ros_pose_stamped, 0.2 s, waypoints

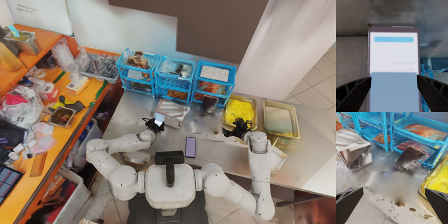R 362 -410 260, 75 32 -58, 39 -92 0, 89. L 527 53 88, 82 -37 -44, 41 91 0, 72. Camera -191 24 1314, 54 -3 -84, -4 -100 1
right_pose: {position: {x: 0.3620, y: -0.4105, z: 0.2600}, orientation: {x: -0.872, y: -0.178, z: -0.447, w: 0.091}}
right_gripper: {position: 0.0893}
left_pose: {position: {x: 0.5270, y: 0.0529, z: 0.0879}, orientation: {x: 0.178, y: 0.829, z: -0.109, w: 0.519}}
left_gripper: {position: 0.0723}

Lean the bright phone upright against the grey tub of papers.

left_pose: {position: {x: 0.5311, y: 0.0516, z: 0.0899}, orientation: {x: 0.177, y: 0.828, z: -0.110, w: 0.521}}
left_gripper: {position: 0.0552}
